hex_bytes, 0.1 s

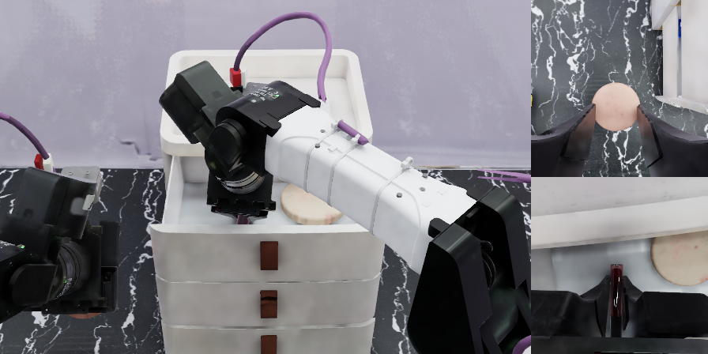R -23 556 670, 6 71 70, 99 2 -11, 15. L -212 604 570, -1 65 76, 100 0 1, 53. Camera 737, 0 60 80, 100 -1 0

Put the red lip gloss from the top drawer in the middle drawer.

84E7CA7B484D83582AE948008008008008008007B2
